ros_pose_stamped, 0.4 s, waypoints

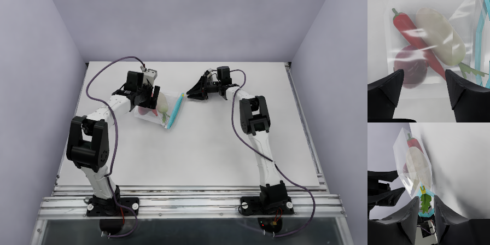R 534 -8 41, 14 95 -27, -13 -25 -96, 23. L 446 183 103, 64 -24 -73, -34 -94 2, 64. Camera -170 29 967, 50 -1 -86, -1 -100 0
right_pose: {position: {x: 0.5342, y: -0.0083, z: 0.0410}, orientation: {x: -0.790, y: 0.098, z: -0.016, w: 0.605}}
right_gripper: {position: 0.0233}
left_pose: {position: {x: 0.4457, y: 0.1826, z: 0.1035}, orientation: {x: 0.918, y: -0.155, z: 0.359, w: 0.072}}
left_gripper: {position: 0.0644}

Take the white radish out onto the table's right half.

right_pose: {position: {x: 0.4731, y: -0.0415, z: 0.0610}, orientation: {x: -0.789, y: -0.050, z: -0.206, w: 0.577}}
right_gripper: {position: 0.0239}
left_pose: {position: {x: 0.4438, y: 0.1834, z: 0.1014}, orientation: {x: 0.920, y: -0.157, z: 0.352, w: 0.073}}
left_gripper: {position: 0.0645}
